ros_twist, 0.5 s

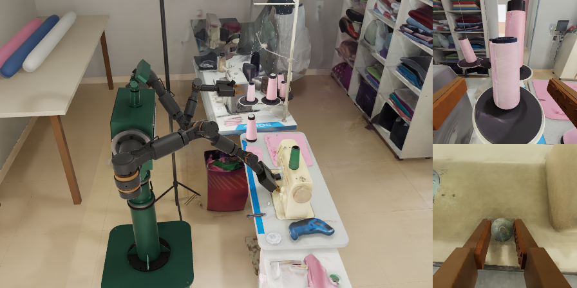R 690 -93 29, 65 0 -76, 0 -100 0, 19. L 602 582 247, 99 4 -10, 4 -100 0, 72. Camera 238 -1540 1310, 8 82 -56, 100 -10 0

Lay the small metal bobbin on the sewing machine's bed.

right_twist: {linear: {x: 0.007, y: 0.005, z: -0.006}, angular: {x: 0.00, y: 0.00, z: 0.00}}
right_gripper: {position: 0.006}
left_twist: {linear: {x: 0.000, y: 0.000, z: 0.000}, angular: {x: 0.00, y: 0.00, z: 0.00}}
left_gripper: {position: 0.072}
